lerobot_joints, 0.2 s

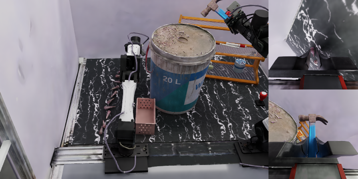R joints 24 66 74 -3 -2 -41, 365 -163 458, 90 43 10, 26 -70 67, 25. L joints -7 155 140 -43 -16 41, 615 303 22, 54 21 -81, -53 -67 -52, 26. Camera -738 297 997, 76 -3 -65, -4 -100 0
{"right_j1.pos": 23.6, "right_j2.pos": 66.0, "right_j3.pos": 74.4, "right_j4.pos": -3.0, "right_j5.pos": -2.0, "right_j6.pos": -41.4, "right_grip.pos": 27, "left_j1.pos": -6.9, "left_j2.pos": 155.3, "left_j3.pos": 140.3, "left_j4.pos": -43.1, "left_j5.pos": -15.8, "left_j6.pos": 41.5, "left_grip.pos": 28}

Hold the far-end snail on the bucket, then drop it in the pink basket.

{"right_j1.pos": 36.4, "right_j2.pos": 58.2, "right_j3.pos": 65.6, "right_j4.pos": 4.6, "right_j5.pos": 2.8, "right_j6.pos": -64.3, "right_grip.pos": 0, "left_j1.pos": -6.3, "left_j2.pos": 156.4, "left_j3.pos": 141.0, "left_j4.pos": -42.8, "left_j5.pos": -16.0, "left_j6.pos": 41.2, "left_grip.pos": 20}
